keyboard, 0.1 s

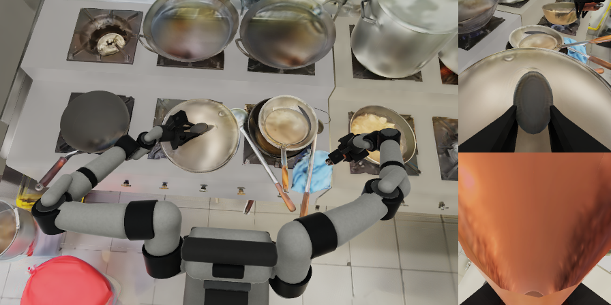R 442 1148 405, -11 99 -8, -50 1 86, 24. L -115 1017 455, 83 47 29, 33 1 -94, 30. Camera 1286, 0 94 35, 100 0 0

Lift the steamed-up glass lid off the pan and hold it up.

R> d6 f11 w3 x24 L> d18 r3 s3 e3 x30
